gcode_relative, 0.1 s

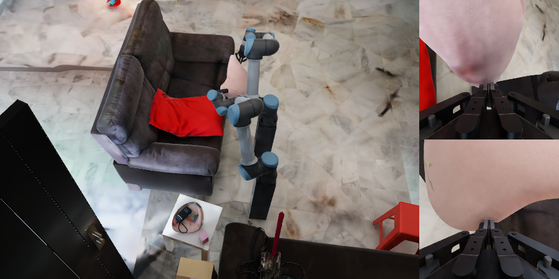R 253 -749 688, 24 50 -83, 97 -9 22, 1. L 287 -296 694, -49 -38 -78, -87 13 48, 1. Camera 253 1661 3057, 6 -56 -82, -99 -10 0

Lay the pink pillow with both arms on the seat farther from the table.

T1 G91 G1 X4.3 Y-12.2 Z1.6 A-0.3 B0.6 C-0.1 S0.1
T2 G91 G1 X3.5 Y-12.1 Z1.8 A-0.2 B0.6 C0.3 S0.0
